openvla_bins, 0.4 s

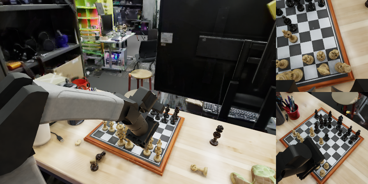R 11 201 607, 31 52 80, 79 33 -51, 32. Camera 566, 3 -87 -49

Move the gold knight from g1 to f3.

129 128 128 129 129 127 110
